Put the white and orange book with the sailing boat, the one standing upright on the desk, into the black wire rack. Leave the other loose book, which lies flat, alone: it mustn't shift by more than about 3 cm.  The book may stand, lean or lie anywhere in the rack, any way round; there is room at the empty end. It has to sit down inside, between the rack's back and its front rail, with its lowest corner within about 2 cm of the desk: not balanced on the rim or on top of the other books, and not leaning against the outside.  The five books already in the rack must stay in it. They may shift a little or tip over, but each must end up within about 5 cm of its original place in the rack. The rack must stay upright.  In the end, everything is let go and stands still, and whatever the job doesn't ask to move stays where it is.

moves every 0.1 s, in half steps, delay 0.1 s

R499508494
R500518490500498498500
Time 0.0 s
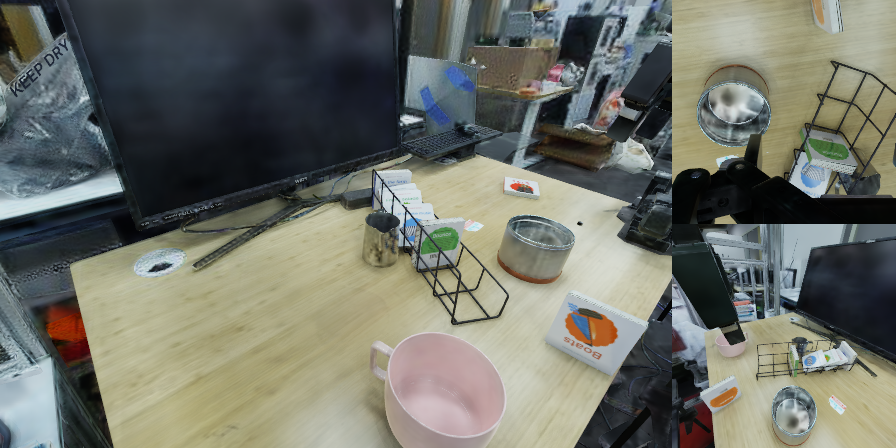C532 R593534357483598507416489448089e674439259

R500544473499492496490
R500568457498488491490
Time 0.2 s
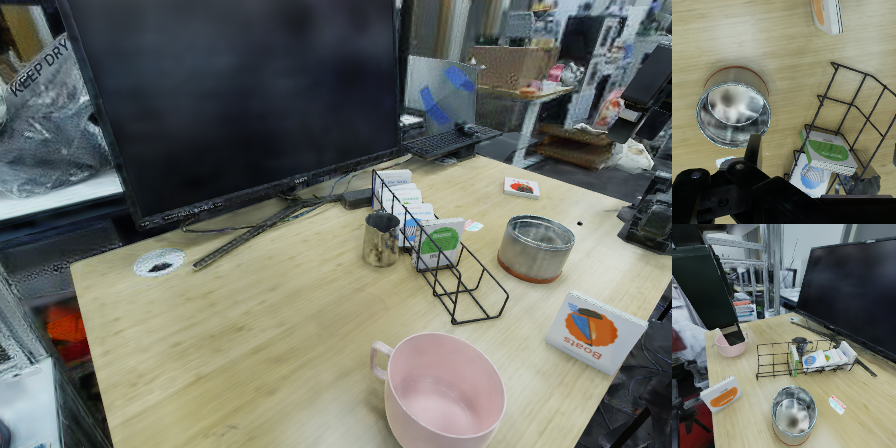C532 R593535356483598506416489447087e674439259

R500598440499478487482
R500618430498472483490
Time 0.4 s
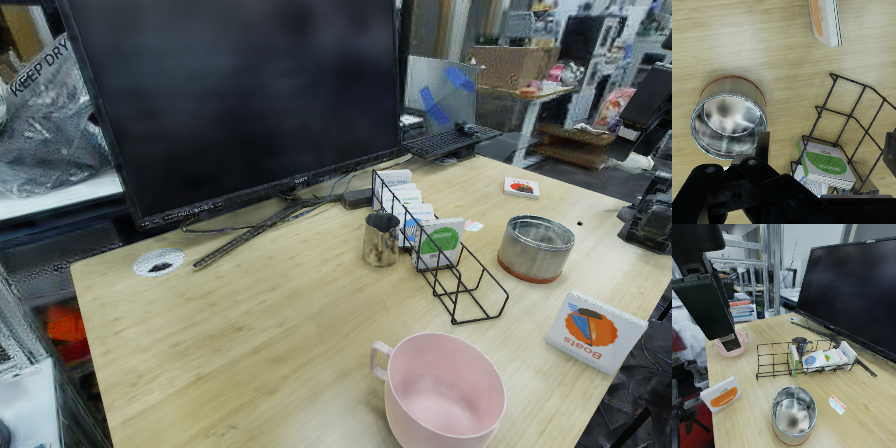C532 R592540353485599504417490445078e673439260

R503630425499466479481
R504634423499464479490
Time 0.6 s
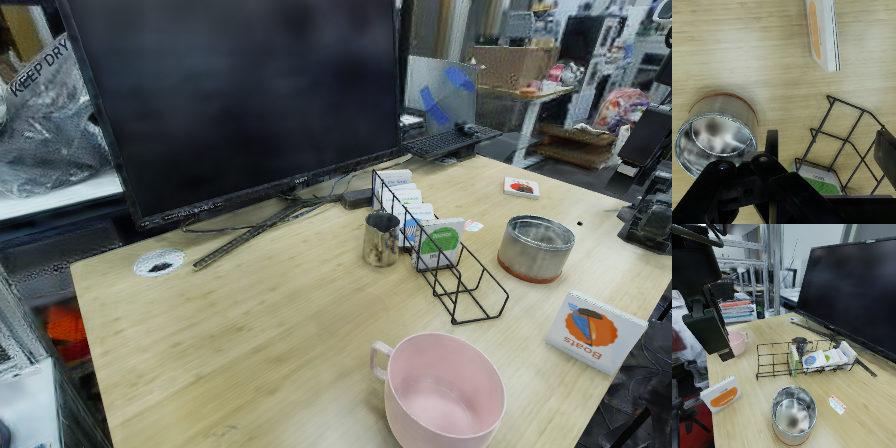C532 R592548347489599502420492440067e672438262

R506620432500468482484
R506608440499472485493
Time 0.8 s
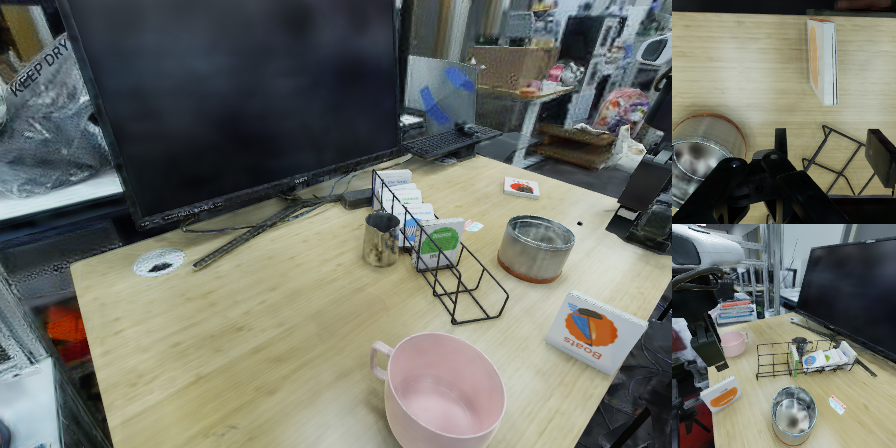C532 R592558341494600500425496434057e669437265

R506578458500480490492
R506556473502486492500
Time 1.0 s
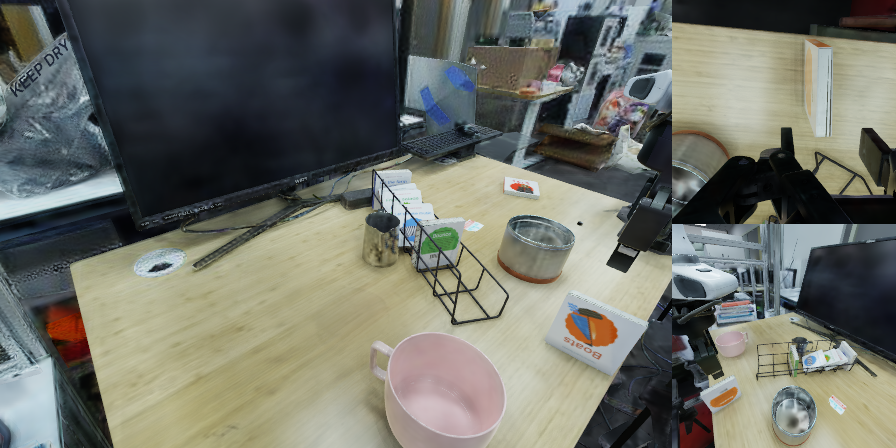C532 R592566336498600499429498430050e666436268

R505530489503490497500
R505514497502492499500
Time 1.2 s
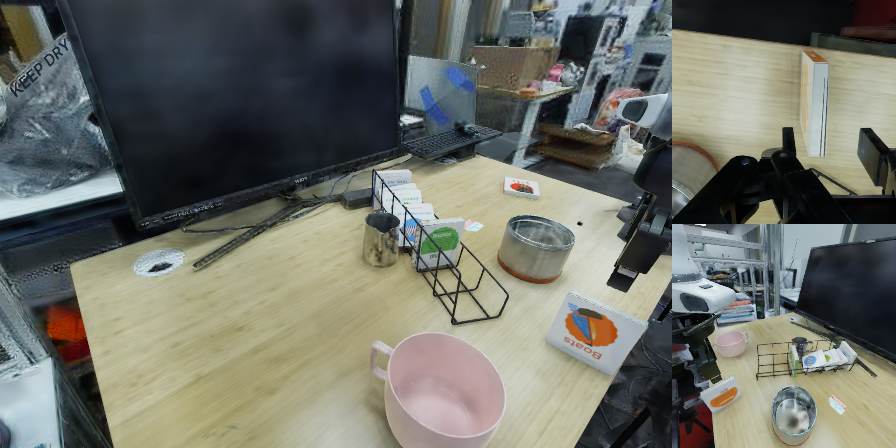C532 R592570334500600499431499428048e663435270

R504506501502494500500
R506502501
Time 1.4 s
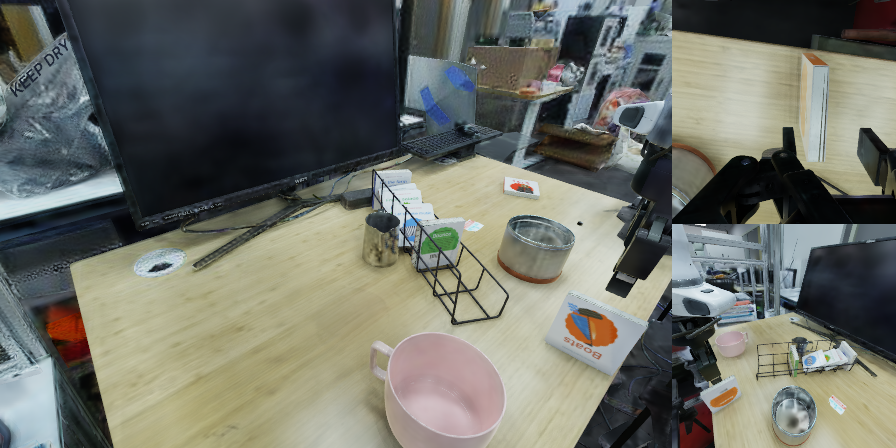C532 R592571333500600499431499427048e662435270

R506502501
R506502501
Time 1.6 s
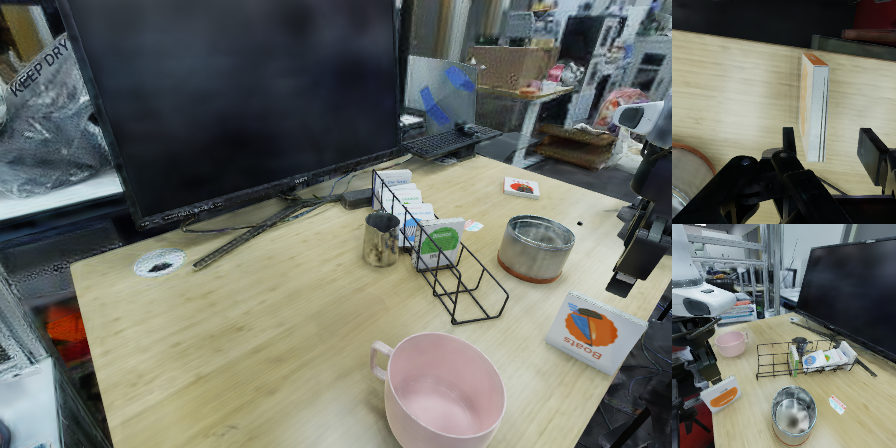C532 R592571333500600499432499427048e662435271

R506502501
R506500501
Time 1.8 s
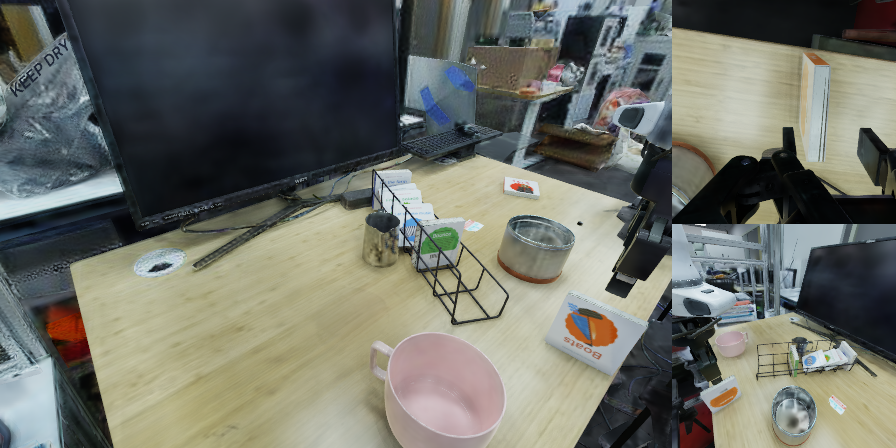C532 R592571333500600499432499426048e662435271

R504500501
R504498501
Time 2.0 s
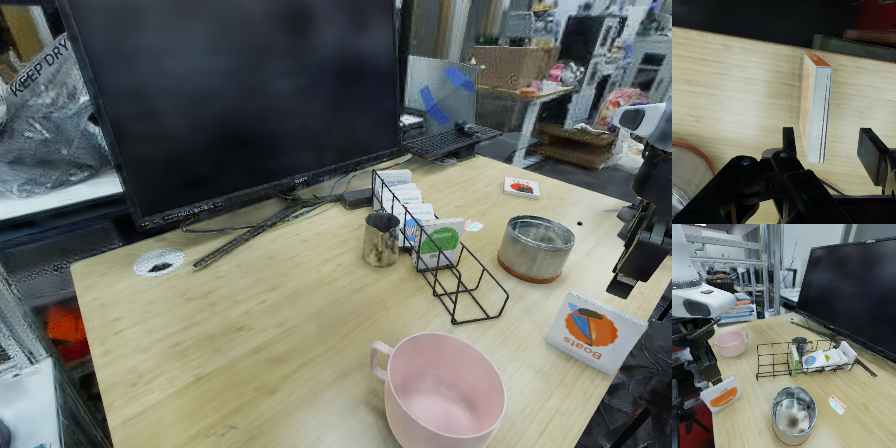C532 R592572333500600499433500426048e662435271

hold
hold
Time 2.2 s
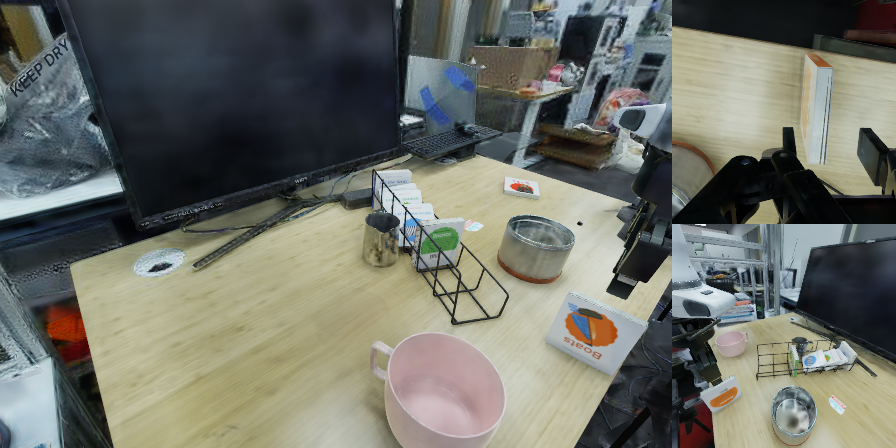C532 R592572333500600499433500426048e662435271

hold
hold
